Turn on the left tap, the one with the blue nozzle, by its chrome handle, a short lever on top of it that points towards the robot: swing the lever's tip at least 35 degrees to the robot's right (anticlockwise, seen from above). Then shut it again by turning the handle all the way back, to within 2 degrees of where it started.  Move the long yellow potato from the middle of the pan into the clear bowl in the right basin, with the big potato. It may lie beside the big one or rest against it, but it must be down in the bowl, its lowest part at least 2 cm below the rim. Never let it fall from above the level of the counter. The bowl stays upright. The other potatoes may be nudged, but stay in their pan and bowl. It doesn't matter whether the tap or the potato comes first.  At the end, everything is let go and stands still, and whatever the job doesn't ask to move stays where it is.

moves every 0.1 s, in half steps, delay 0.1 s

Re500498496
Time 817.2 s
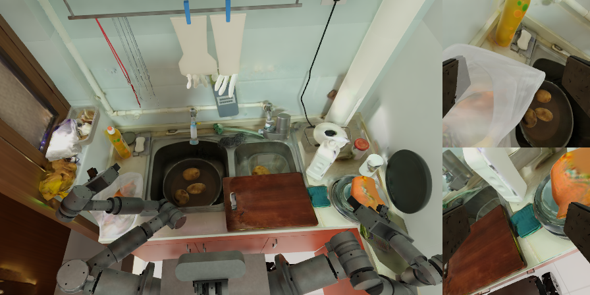C558 R615724322494561579584546472078e654760259 L380726359496564577585462536078e436746327

R496498500e503492482 L503504499
R491494501499496497500e506484461 L503504499
R488492502497496497500e506476441 L500504500
R486492503496496498500e506466426 L501504498
R483490504496496498500e500458413
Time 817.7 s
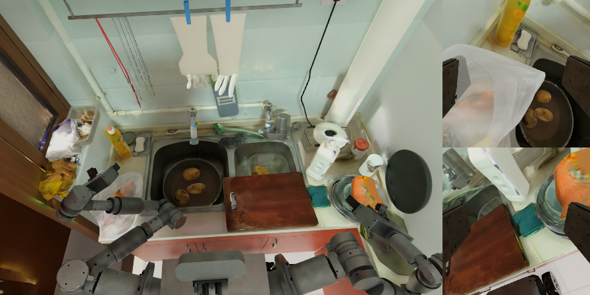C558 R613722322493561579585545473078e654755248 L380726359496564577585462536078e436746327

R482488507496496498500e498444403
R480488511494494498500e494432397
R479488513494496498500e489418395
R480488515e481408396
R481488518496498500500e474398399
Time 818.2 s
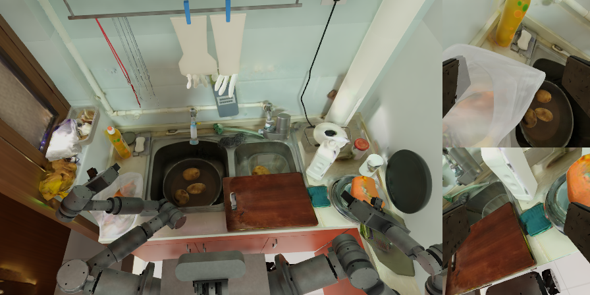C558 R608718325490563577587543476078e652740225 L380726359496564577585462536078e436746327

R483488523e467384405
R486490527496502500500e461378418
R492492529e456372431
R497494533498504499500e448372443
R500496535499506497500e445372457
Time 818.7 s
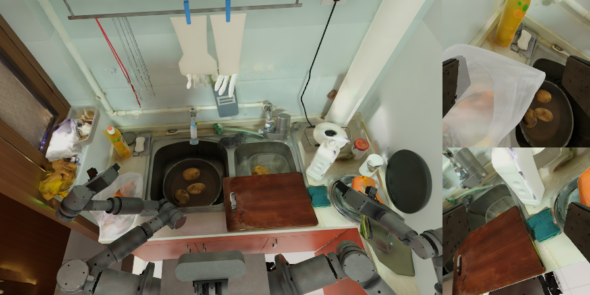C558 R605713334491564577586543474078e640707202 L380726359496564577585462536078e436746327

R505498535499506497500e445376470
R509498534499506497500e444384483
R511500531499506497500e447392492
R512502529499508497500e452406501
R513504525499506497500e458420506
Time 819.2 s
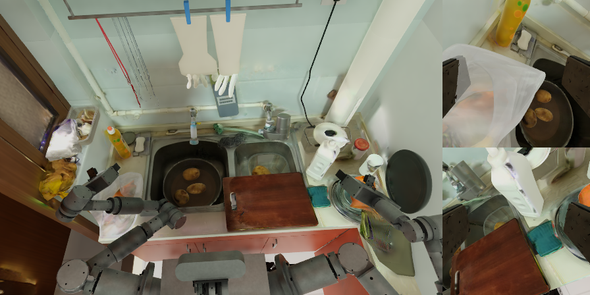C558 R607712343498564577586541469078e627679196 L380726359496564577585462536078e436746327

R511504520500504496500e466438507
R509504515e475456507
R503504508e485474504
Re495492502
hold
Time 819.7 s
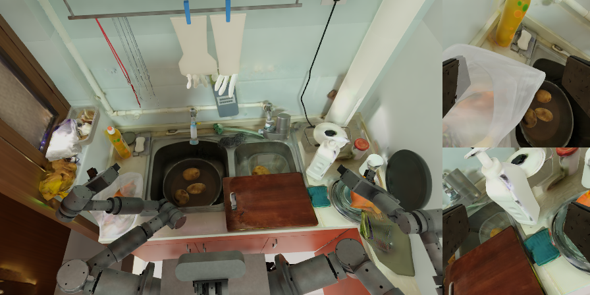C558 R609712346501563577586539467078e620665198 L380726359496564577585462536078e436746327

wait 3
R482500507501498498500
R467500516499496497500
R446500525500492496500
R429498533501488494500
R407496545499484491500
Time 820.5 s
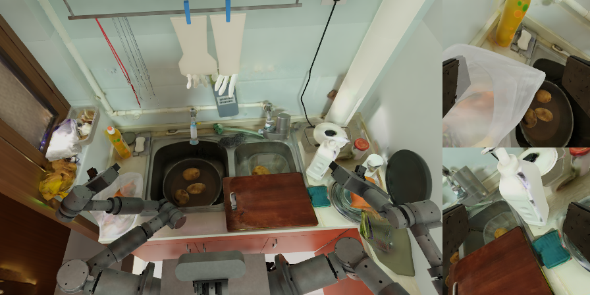C558 R598711352499563578589537472078e619653207 L380726359496564577585462536078e436746327

R389496555498480488500
R383500554497480488500
R383500554498480490500
R382500556498480488500e448408621
R383500554498482488500e441424618
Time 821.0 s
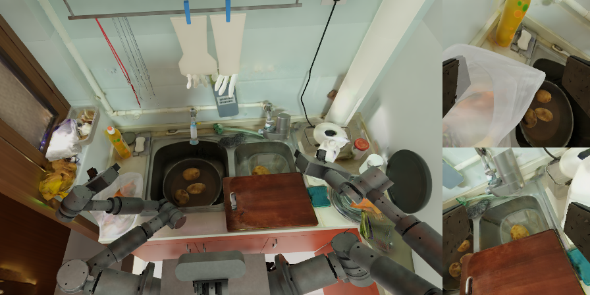C558 R570709365491563577595529487078e612627231 L380726359496564577585462536078e436746327

R382498556498480488500
R385500555498480488500
R384498557498480490500
R383498559498482490500
R382498556499482491500
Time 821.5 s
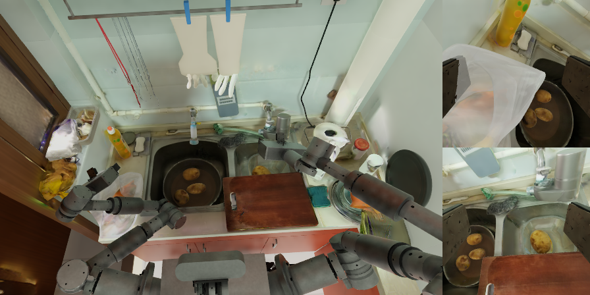C558 R534708382483565574598518507078e593613262 L380726359496564577585462536078e436746327

R382498556499480491500e449494602
R384500557498482490500e458500608
R384498557498482488500
R384498557498482488500
R384500557499482491500
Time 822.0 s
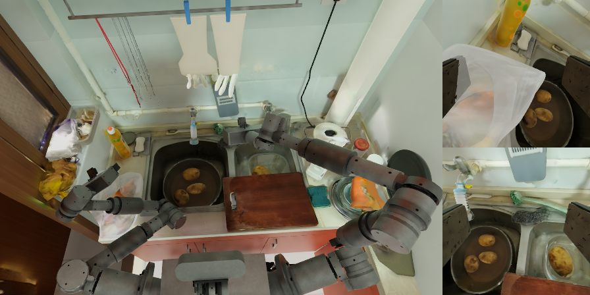C558 R501706398476568570597508525078e578614288 L380726359496564577585462536078e436746327

R384500557499482491500
R387500556498482490500e456540603
R405500549499484493500e465540592
R422498539498488495500
R445504526498492495500
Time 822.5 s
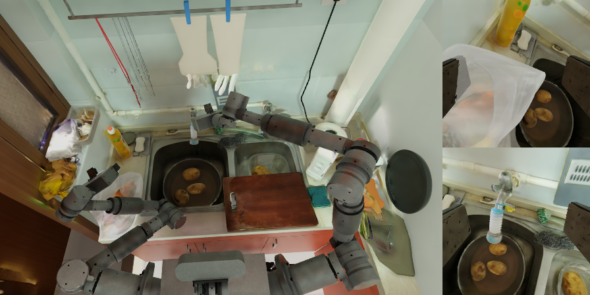C558 R475705410471570566592502539078e567621309 L380726359496564577585462536078e436746327

R456500520499494497500
R478500510
R497502503
hold
hold
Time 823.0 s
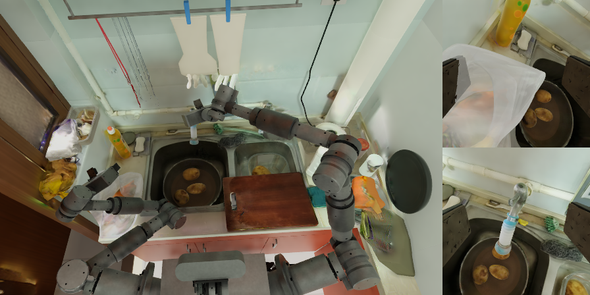C558 R468704414470571564591500542078e563626316 L380726359496564577585462536078e436746327

R495510507500500500460
R490522513500500500460
R483546525500500500467
R476564535500500500483
R475568537500500500494
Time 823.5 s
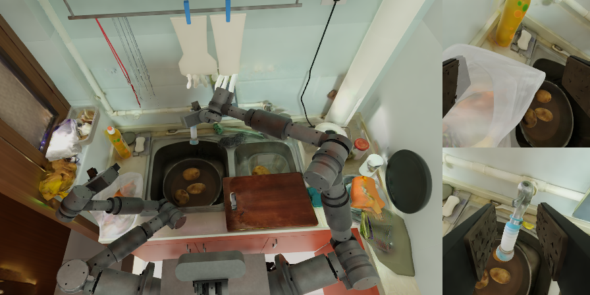C558 R464711417470571564590501543030e559629319 L380726359496564577585462536078e436746327

R477562538e472544545
R483546534e482538538
R490534528
R509520519
R528508512
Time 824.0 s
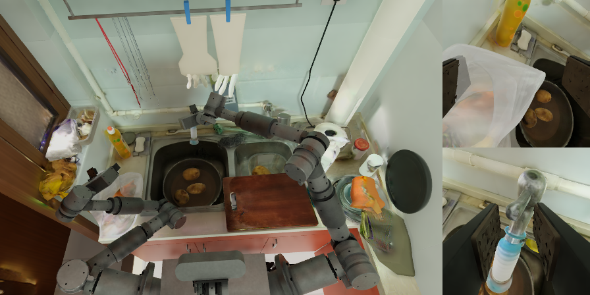C558 R461725426470571564591501542026e553638328 L380726359496564577585462536078e436746327

R534500517
R534498523
R527498524
R520500524
R511500516
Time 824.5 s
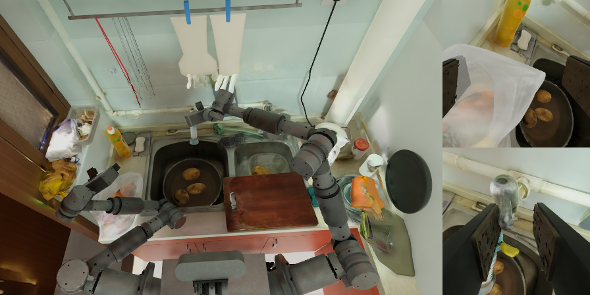C558 R467724430469571564590501543026e557638330 L380726359496564577585462536078e436746327

R506500507
hold
hold
hold
R497502497501500498514
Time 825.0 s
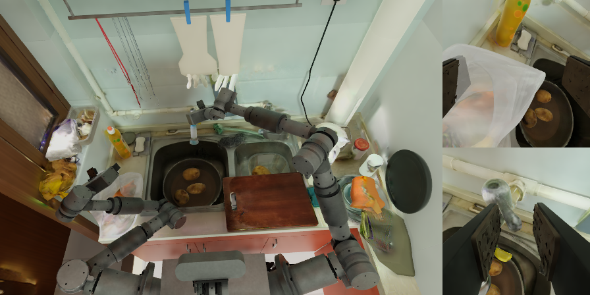C558 R467724431469571564590501543026e558639331 L380726359496564577585462536078e436746327

R492502492500500500514
R488500488
R486498487
R484500487
R487500486
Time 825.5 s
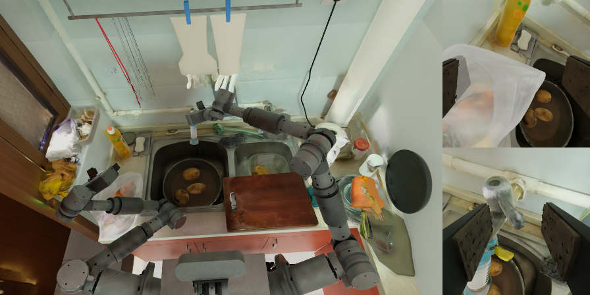C558 R466725430470571564591500542040e557638330 L380726359496564577585462536078e436746327

R487500486
R486500487
R483500488
R482500490
R482500490
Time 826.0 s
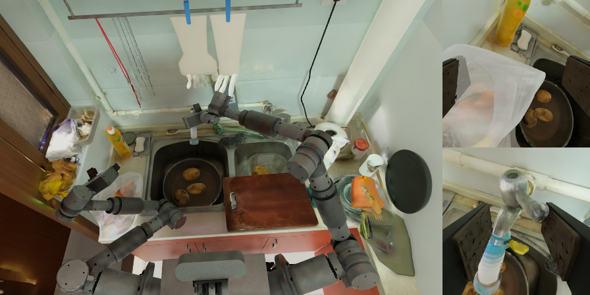C558 R464725428471571564591500542040e554638328 L380726359496564577585462536078e436746327

R482500492
R480500496
R480500496
R479500498
R479500498
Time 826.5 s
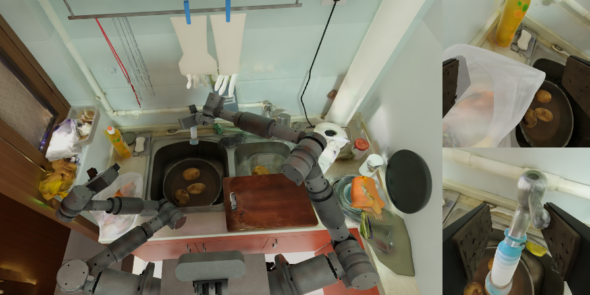C558 R459725426471571564591500541040e551640328 L380726359496564577585462536078e436746327

R478500499
R480500502
R479500504
R500500500500500500500
R500500500
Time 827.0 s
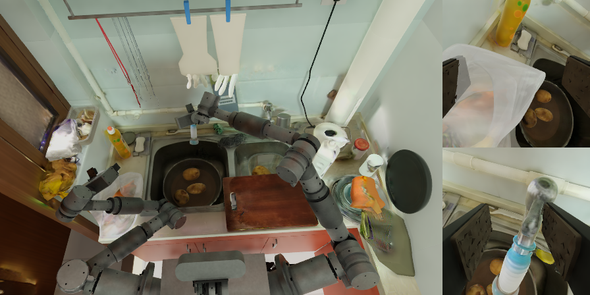C558 R457725427473572564592499540041e548642329 L380726359496564577585462536078e436746327

R485500500
R494500499
R494498498
R493498497
R498488490500498500537
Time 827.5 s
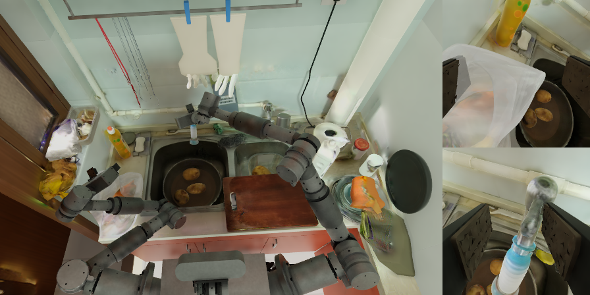C558 R457725427473571564592499540041e549641328 L380726359496564577585462536078e436746327

R503480484500498500537
R516466463500498500518
R524452445499496497500
R520466424498484490500
R517492409496472485500
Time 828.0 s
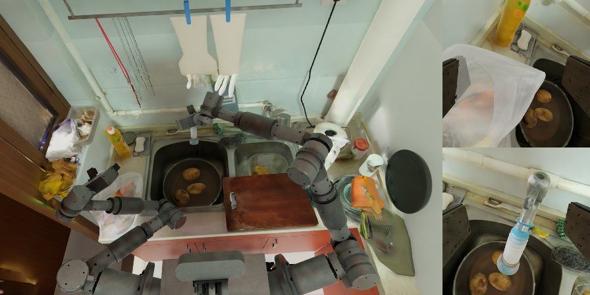C558 R460718418471572563590498544078e554635324 L380726359496564577585462536078e436746327

R507522403494464478500
R500548400494456473500
R499560406492454473500
R499566410490456472500
R500576419490456472500
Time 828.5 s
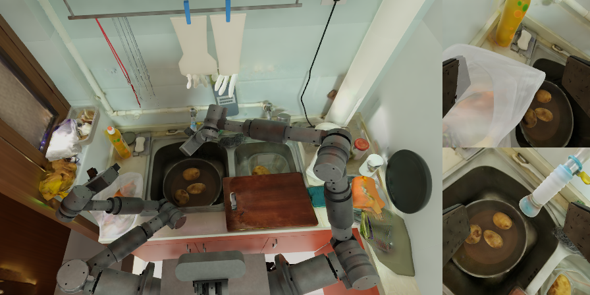C558 R461730390469584544560481578078e562633326 L380726359496564577585462536078e436746327

R500586430492456473500
R500600445492456473500
R501612457490456472500
R503622468490458474500e450556531
R499624476491458475500e441560525
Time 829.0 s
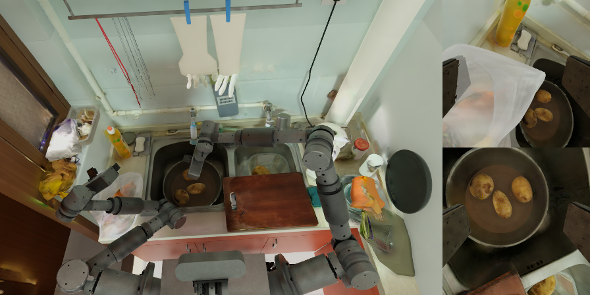C558 R461757375478594525516478596078e556645336 L380726359496564577585462536078e436746327

R497626488494468478500
R493630495496476485500
R489628504497486492500
R486626513498496495500
R487608514
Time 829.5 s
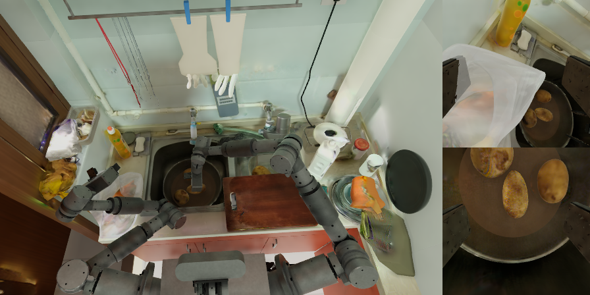C558 R458790376485597519495480598078e543664343 L380726359496564577585462536078e436746327

R486592512
R492562508
R495536502
R497516501
R498504499
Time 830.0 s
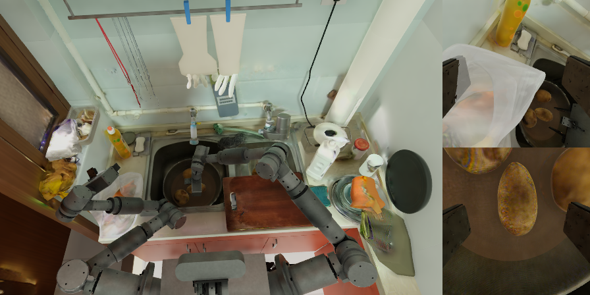C558 R457806378486597518495481598078e538677345 L380726359496564577585462536078e436746327

hold
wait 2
R498514504500496500500
R499528508
R499548513500496500500
R496562514
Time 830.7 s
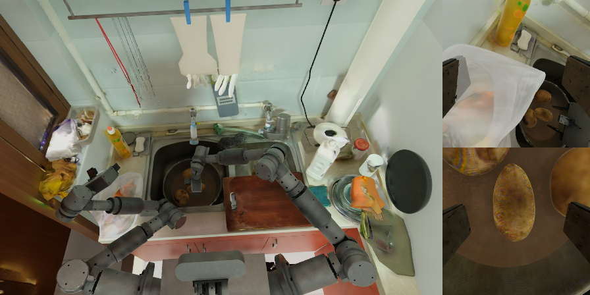C558 R456809380485597518492480598078e537680346 L380726359496564577585462536078e436746327

R496558509
R496552505
R495542507
R496534505
R497518501
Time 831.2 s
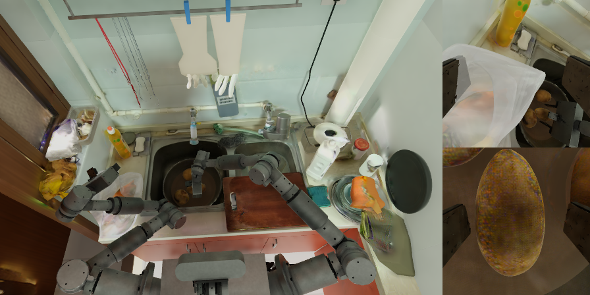C558 R455823383485597518491480598078e535692347 L380726359496564577585462536078e436746327

R501506498
hold
hold
hold
R500500496500500500460
R499500493500500500460
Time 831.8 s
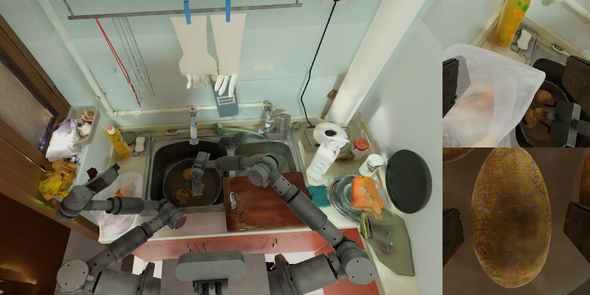C558 R455824382485597518492481598069e534694347 L380726359496564577585462536078e436746327

R499500497500500500460
R501502498500500500460
R502486496500500500460
R504472495
R509440493
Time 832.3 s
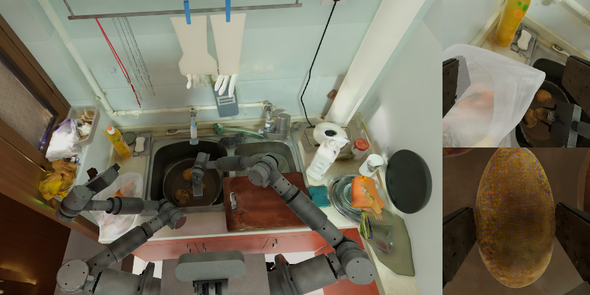C558 R456823381486597518491481598059e535691347 L380726359496564577585462536078e436746327

R511410490
R514386487
R517370486
R518366484
R515364485
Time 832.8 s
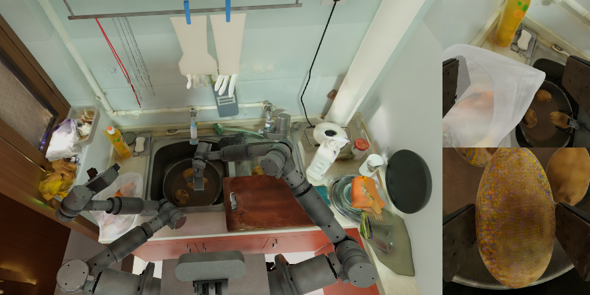C558 R460796378486597518491481598059e542670345 L380726359496564577585462536078e436746327

R533370495500508500490
R550380504500514500490e556410470
R579408523500528500490e561422474
R602438542502542501490
R615466552503546499490
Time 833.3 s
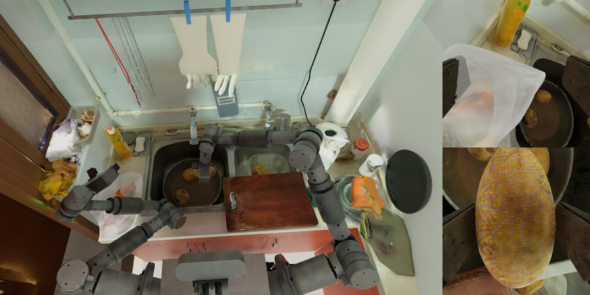C558 R474767379489597520508481598059e557647339 L380726359496564577585462536078e436746327

R620484554501548498490
R623492548501546498490e567482505
R626494541501544498490e572486505
R630498532500540500490
R631500524500538500490
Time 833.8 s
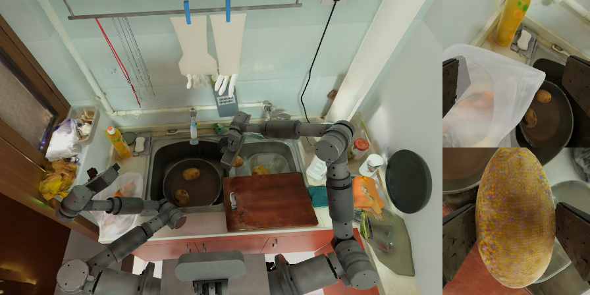C558 R512764392502597523551480583059e576639337 L380726359496564577585462536078e436746327

R631500519500536500490
R631502515501534498490
R631502515501534498490
R631502515500534500490
R618522518500532500490
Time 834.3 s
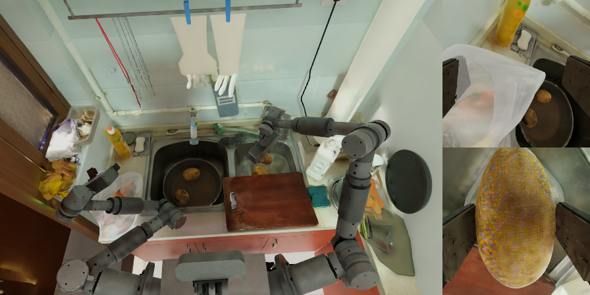C558 R545765397510597521574479564059e590636335 L380726359496564577585462536078e436746327

R602542520500526500490
R567570522500516500490
R537594525500508500490
R519598521
R509594519e461550546
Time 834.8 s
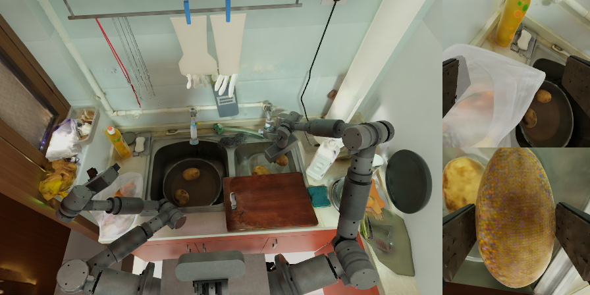C558 R564781403513597520584478550059e596642340 L380726359496564577585462536078e436746327

R505568513e467536531
R504542506
R501518503
R500504500
hold
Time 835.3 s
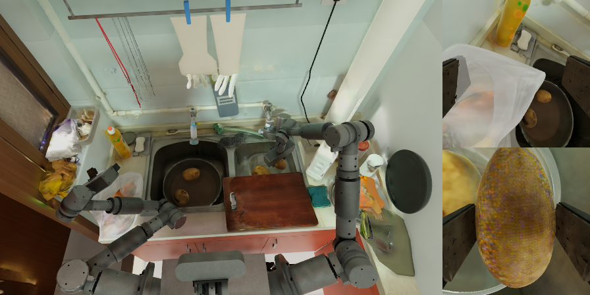C558 R565794405513597519584478550059e589649346 L380726359496564577585462536078e436746327

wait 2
R502512501500502496490
R504526502500502489490
R506548501500502480490
R508562501499502476490
R505558498499498482490
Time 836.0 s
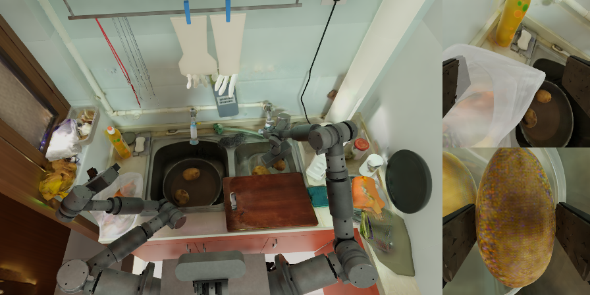C558 R565801407523595520582470548059e580653349 L380726359496564577585462536078e436746327

R503548499499500491490
R502538501
R502532501
R502526501
R502522501
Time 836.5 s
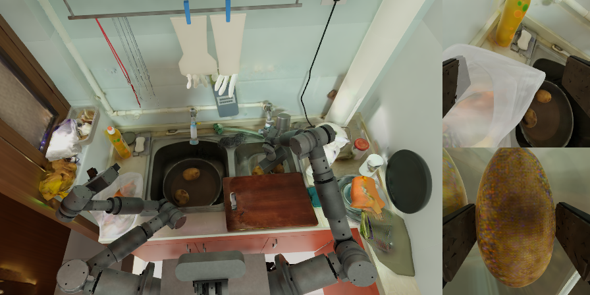C558 R566813406529594519580465548059e570663353 L380726359496564577585462536078e436746327

R502512501500498500514
R500504500500498500505
hold
hold
hold
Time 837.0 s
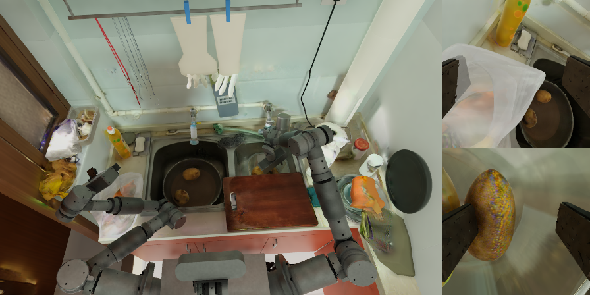C558 R566814407529594520580465549064e569664353 L380726359496564577585462536078e436746327

hold
hold
hold
hold
hold
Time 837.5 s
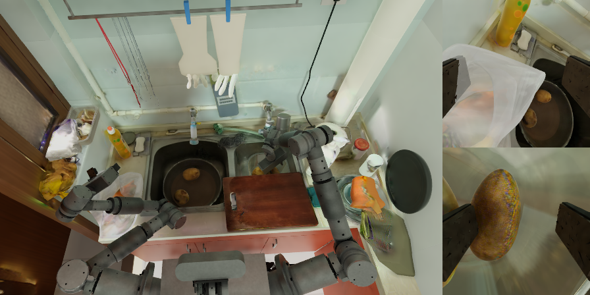C558 R566814407529594520580465549064e570663353 L380726359496564577585462536078e436746327

hold
R501488498
R501476498
R500448496500502500514
R497422492500502500514
R492402479
